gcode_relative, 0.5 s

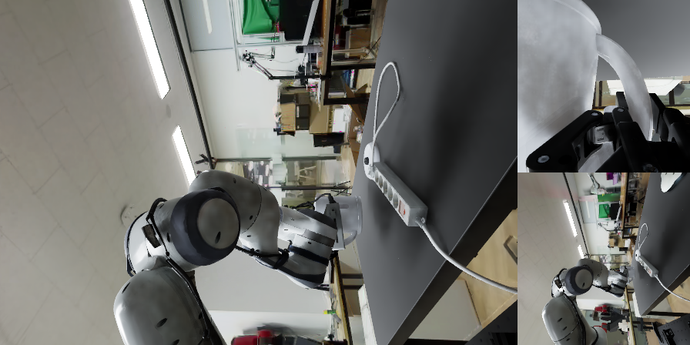R 534 281 150, 28 76 -59, -94 33 -2, 26. Camera -25 -579 300, 73 68 11, 7 9 -99

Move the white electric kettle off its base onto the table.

G91 G1 X-59.7 Y25.0 Z-16.1 A0.3 B0.1 C10.2 S0.0
